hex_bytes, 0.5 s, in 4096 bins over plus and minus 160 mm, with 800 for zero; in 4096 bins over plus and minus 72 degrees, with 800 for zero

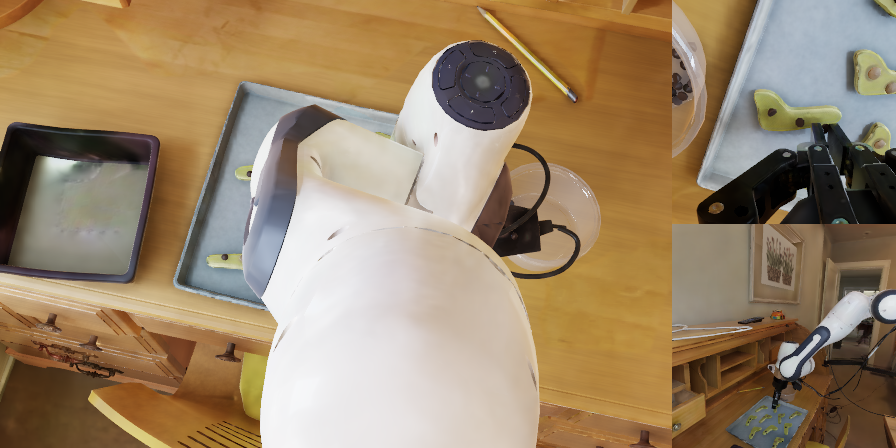R 83 811 351, -4 98 19, -98 0 -19, 5. Camera 843, 0 93 36, 100 0 0

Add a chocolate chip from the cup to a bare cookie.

8028058627FE803800C64
